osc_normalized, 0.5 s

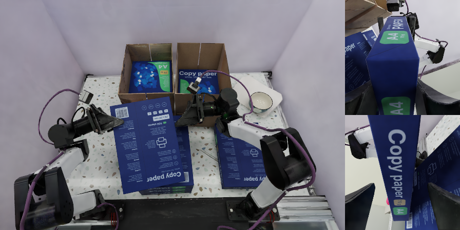R 267 -9 254, -14 99 3, 43 9 -90, 86. L 260 192 277, 41 -91 10, -43 -10 90, 48. Camera -80 -1 851, 54 1 -84, 0 -100 -2

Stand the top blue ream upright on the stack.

[-0.024, 0.158, -0.005, -0.007, 0.013, -0.021, -0.39, 0.000, 0.000, 0.000, 0.001, -0.004, 0.000, 0.85]
